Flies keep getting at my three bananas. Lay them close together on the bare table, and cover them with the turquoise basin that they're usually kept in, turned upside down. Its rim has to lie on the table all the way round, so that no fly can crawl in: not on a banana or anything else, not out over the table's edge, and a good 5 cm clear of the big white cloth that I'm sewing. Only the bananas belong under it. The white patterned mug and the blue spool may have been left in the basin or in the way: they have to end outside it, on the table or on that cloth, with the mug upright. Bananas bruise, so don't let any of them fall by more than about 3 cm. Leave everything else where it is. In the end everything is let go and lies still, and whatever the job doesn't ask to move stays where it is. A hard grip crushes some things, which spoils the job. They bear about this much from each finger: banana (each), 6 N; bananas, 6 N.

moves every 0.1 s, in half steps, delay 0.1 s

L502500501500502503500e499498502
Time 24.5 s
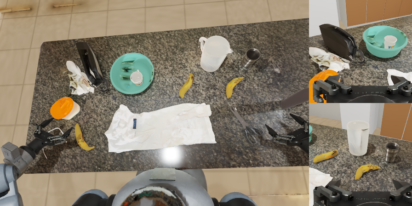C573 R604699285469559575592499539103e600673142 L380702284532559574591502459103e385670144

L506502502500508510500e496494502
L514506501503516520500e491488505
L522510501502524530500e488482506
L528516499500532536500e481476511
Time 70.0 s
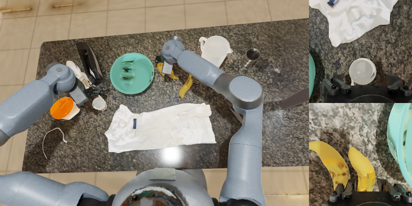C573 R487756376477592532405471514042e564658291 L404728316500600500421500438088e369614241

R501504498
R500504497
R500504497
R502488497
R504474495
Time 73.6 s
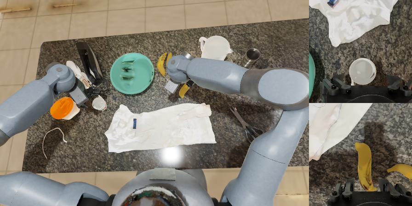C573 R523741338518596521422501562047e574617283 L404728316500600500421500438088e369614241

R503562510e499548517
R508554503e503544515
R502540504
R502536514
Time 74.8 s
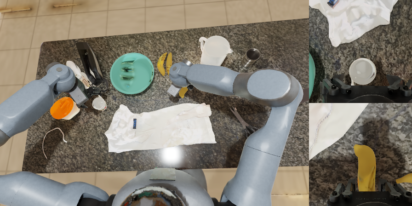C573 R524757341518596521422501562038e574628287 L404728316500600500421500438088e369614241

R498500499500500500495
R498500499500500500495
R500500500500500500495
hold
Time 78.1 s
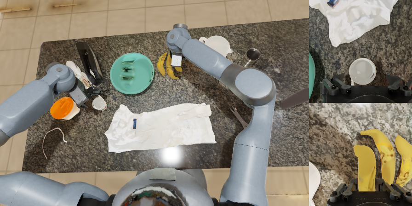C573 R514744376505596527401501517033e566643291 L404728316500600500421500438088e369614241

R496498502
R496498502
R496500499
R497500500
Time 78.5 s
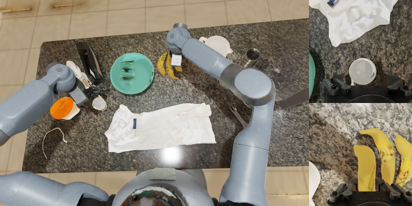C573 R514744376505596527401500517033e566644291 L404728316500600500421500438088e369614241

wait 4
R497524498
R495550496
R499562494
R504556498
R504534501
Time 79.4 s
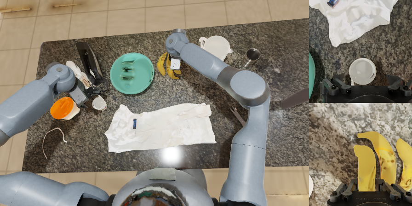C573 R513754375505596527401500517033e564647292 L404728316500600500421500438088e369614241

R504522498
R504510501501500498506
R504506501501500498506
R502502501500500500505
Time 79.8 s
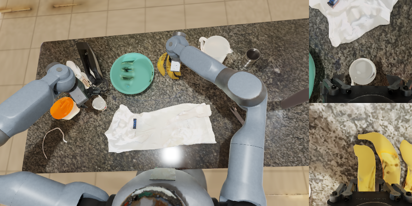C573 R513756376505596528401500517038e563649292 L404728316500600500421500438088e369614241

hold
hold
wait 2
R501488496
R499474494
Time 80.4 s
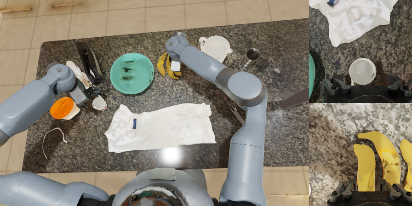C573 R513755375505596527401500517039e564648292 L404728316500600500421500438088e369614241

R501454496
R501444496
R495438491500500500514
R491434483500500500514e520474493
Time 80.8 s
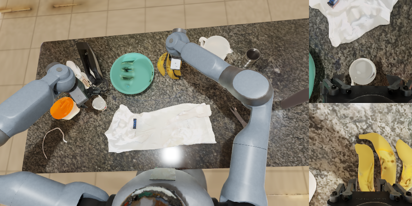C573 R513746373505596527401501517043e566644291 L404728316500600500421500438088e369614241

R491458488502500501510e516488495
R495486496
hold
hold
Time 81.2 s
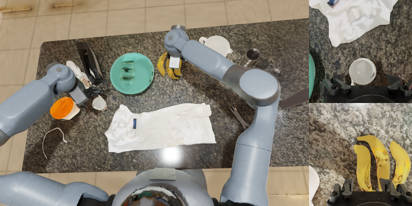C573 R512741372505596527401500517053e569642291 L404728316500600500421500438088e369614241

hold
R480492490498502503500e500502500
R426472456491508518500e503504500
R366444412482512534500e506506499
R348420386476510537500e508508499
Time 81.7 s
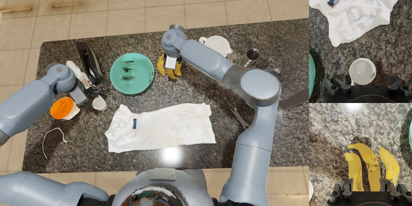C573 R494733359491598518404487525053e569643290 L404728316500600500421500438088e369614241

R368414386476506532500e507508498
R417434418483502522500e506506499
R466470466493500510500e503502500
R496496492
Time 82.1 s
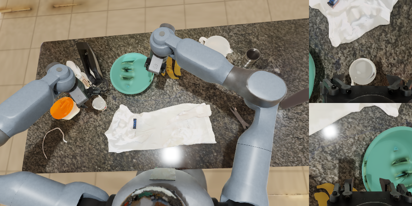C573 R479722346479597509407477528053e570644290 L404728316500600500421500438088e369614241

hold
hold
hold
R494528501500500500477
R488554503500500500477
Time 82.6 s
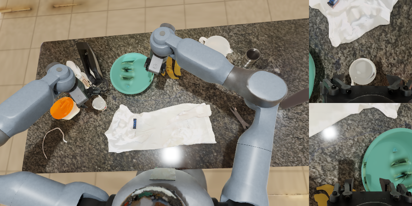C573 R479724347478597509407477528047e569645290 L404728316500600500421500438088e369614241

R486570502498500499484
R486568505
R488558506e481514505
R490550503e482510504
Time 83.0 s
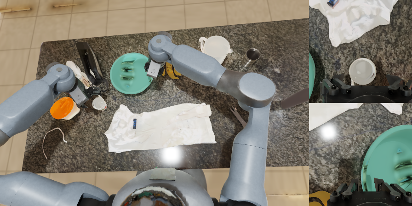C573 R476737347479597508407477529031e566650291 L404728316500600500421500438088e369614241

R495536504
R495530504
R498516503500500500470
R499504502500500500470
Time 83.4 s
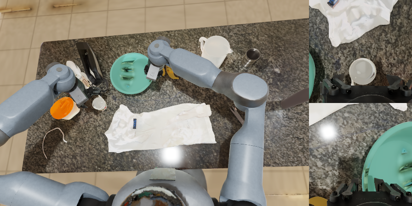C573 R475743347479597508407478529012e564652292 L404728316500600500421500438088e369614241

R499500502500500500481
hold
hold
hold
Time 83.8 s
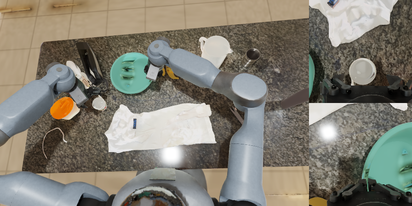C573 R475743347479597508407478529005e564651292 L404728316500600500421500438088e369614241

R500492500
R500484500
R499448502
R498416503
R495434506
R496474505
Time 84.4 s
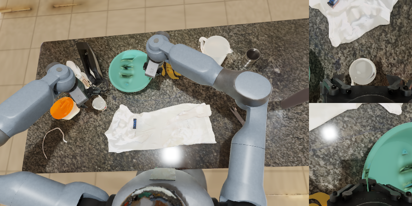C573 R474732348479597508407478529005e565647292 L404728316500600500421500438088e369614241

hold
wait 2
R509488512512488504496
R517476523522476507496
R522470527528472506496
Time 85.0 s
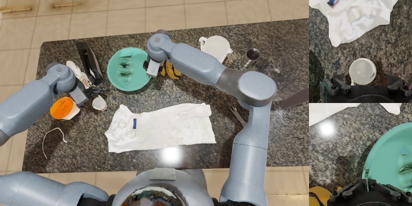C573 R477730350476596514405474519005e569646291 L404728316500600500421500438088e369614241

R516470522528470506496
R515472519526470505496
R517472523528472504496
R515472524529474502496
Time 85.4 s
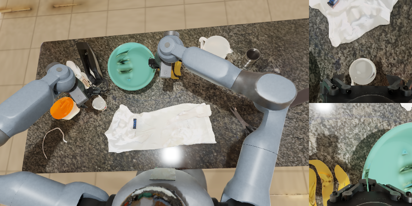C573 R481724357468590529405470489005e580644287 L404728316500600500421500438088e369614241

R513472523529474502496
R511472521529474502496
R514472521530474500496
R513472520530474500496e533474480
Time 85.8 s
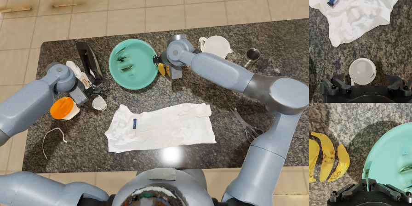C573 R484719362460582542410474465005e588642283 L404728316500600500421500438088e369614241

R513472520531476499496e530468480
R515470524534478496496
R511470521531478496496
R511472519531478496496
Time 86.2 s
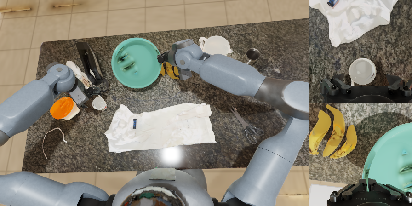C573 R487714367455573551416486447005e593639279 L404728316500600500421500438088e369614241

R511470521534480496496e522478481
R511472519533482493496e519476482
R511470516535482491496
R511470516533482493496
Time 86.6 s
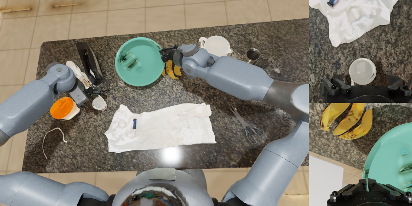C573 R489709372451562562424505435005e597637276 L404728316500600500421500438088e369614241

R512472514533482493496
R512470514535484491496
R510472513536486490496
R507470510536486490496
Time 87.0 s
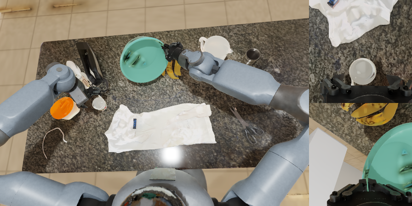C573 R492703375447548570434528430005e601636273 L404728316500600500421500438088e369614241

R510470510536488490496
R511470509535490487496
R510472507535490487496
R508468506537490488496
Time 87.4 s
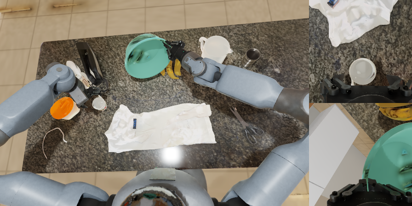C573 R494698378445534576443552436005e603635271 L404728316500600500421500438088e369614241

R512470507535494487496
R511472506535494487496
R508470503535494487496
R512474504537498485496
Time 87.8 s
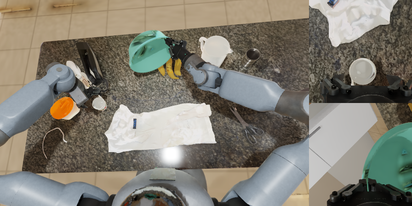C573 R497691380444517581454575453005e604635271 L404728316500600500421500438088e369614241

R509474502537498485496
R506484499535498484496
R507490498535500484496
R508498499535502484496
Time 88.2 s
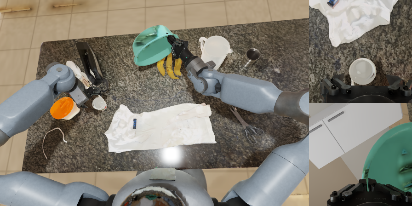C573 R499687380445501584464590475005e602636273 L404728316500600500421500438088e369614241

R509502502535502484496
R507508500535504484496e470506525
R509510502535506484496e462504529
R506516499535506481496
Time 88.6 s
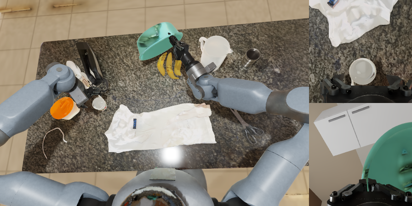C573 R501688380447488584473596497005e598639276 L404728316500600500421500438088e369614241

R509516502535508481496
R509528502532510484496
R506534502531510486496e439528536
R503544502516504492496e442516533
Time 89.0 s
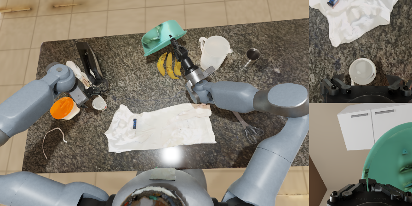C573 R503694380451473583486596522005e590645282 L404728316500600500421500438088e369614241

R499540502505500496496
R503530502
R500526500
R499520502e480506510
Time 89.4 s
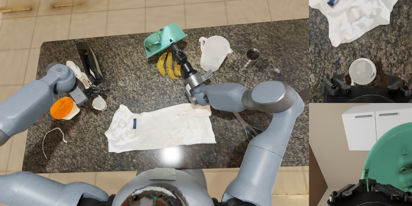C573 R503701381451473583486596523005e583649285 L404728316500600500421500438088e369614241

R497514500e480502510
R496510499
R500506500
R500508500
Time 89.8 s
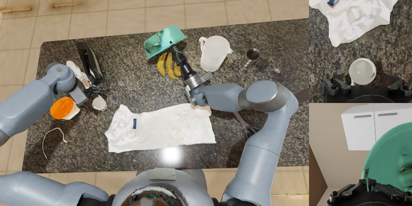C573 R503704381451473583487596523005e581650286 L404728316500600500421500438088e369614241

R498506499
R498506499
R498506499
Re489496504
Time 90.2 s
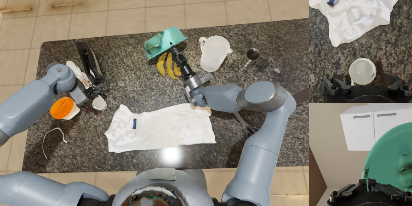C573 R503706381451473583487596523005e581651287 L404728316500600500421500438088e369614241

Re492494504
R497496500
R499496502
R499496502
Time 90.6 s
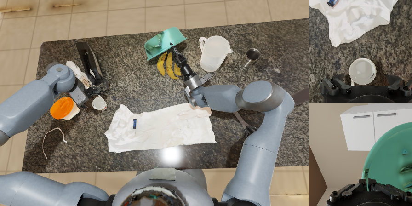C573 R503705380451473583486596524005e580650287 L404728316500600500421500438088e369614241

R498496499
R498496499
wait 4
R503506492495500496509
R508512486488500493500
R515520477485500491514
R520528467485500491505
R521536463485500491505
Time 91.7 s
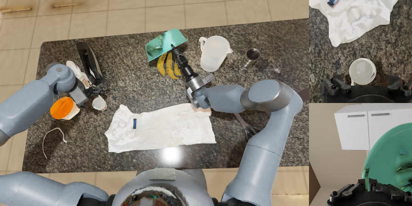C573 R506709375449483584492599515012e584645285 L404728316500600500421500438088e369614241

R518536466485500491500
R517536468485500491506
R517538468483500492505
R519540469483500492511e500472497
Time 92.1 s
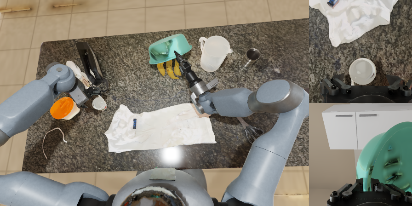C573 R508714370448493585497600506018e586640284 L404728316500600500421500438088e369614241

R518538471485502491509e493470500
R514536473485500491517
R512536474485500491513
R513534480485500491522
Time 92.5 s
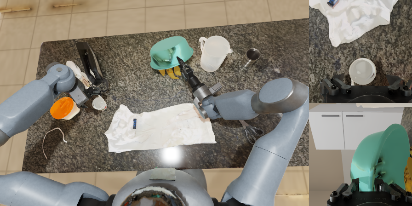C573 R512721364448507585504600495038e587635283 L404728316500600500421500438088e369614241

R512534481485500491516
R511532486485502491526
R510534487483502492518e486478502
R505532494485500491529e482478504
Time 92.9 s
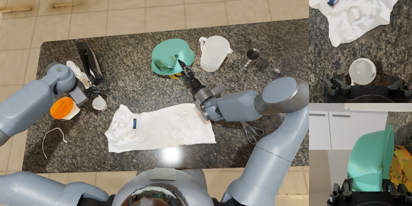C573 R513727362449519584509598484068e586631282 L404728316500600500421500438088e369614241

R501534496485500491521
R500536503486500492532
R496538505486500492522
R503540502492500494513
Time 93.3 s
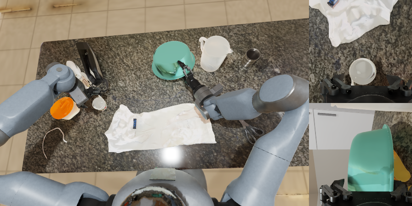C573 R513734362450529582515596475102e583630283 L404728316500600500421500438088e369614241

R505538496
R508538493
R504532495497502498500
R502526497
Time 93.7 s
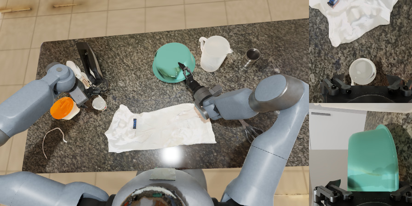C573 R513739362451530582516595474103e582633285 L404728316500600500421500438088e369614241

R502524497
R504520498
R501516498
R501514498
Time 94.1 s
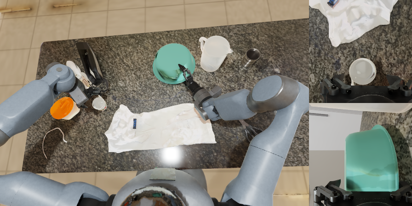C573 R514742361451531582516595474103e581635285 L404728316500600500421500438088e369614241

R500514500498500499500
R500514500
R500516497
R500512497
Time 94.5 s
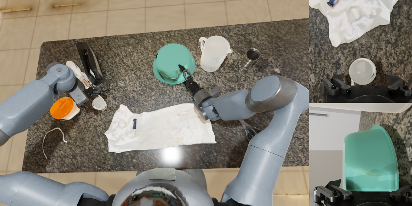C573 R514744361451531582516595473103e581636286 L404728316500600500421500438088e369614241

R498506499
hold
R498504499
R500504500
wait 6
R507500488
R514500475
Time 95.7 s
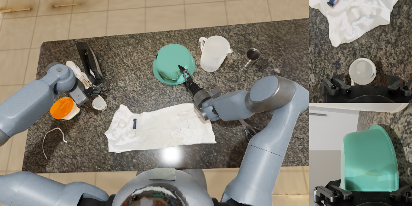C573 R514745360451531581516595473103e582637285 L404728316500600500421500438088e369614241

R524502463
R527500458
R526500457
R526500457
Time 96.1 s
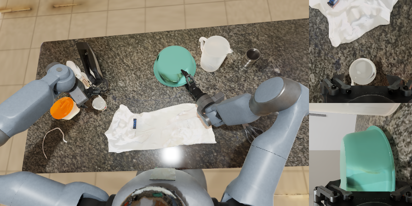C573 R519745352451531582516595473103e585636283 L404728316500600500421500438088e369614241

R526488457
R529478456
R524436458e515428474
R524404458e514394463
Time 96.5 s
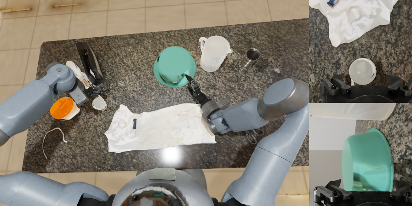C573 R524740344452532582516595473103e589631280 L404728316500600500421500438088e369614241

R511430476
R504480488
R504502495
R504502498
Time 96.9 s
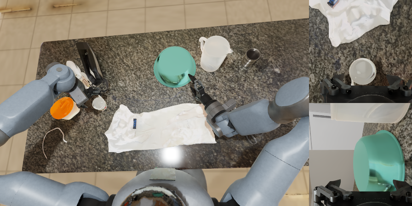C573 R525731341451531582516595473103e590621277 L404728316500600500421500438088e369614241

hold
hold
hold
hold
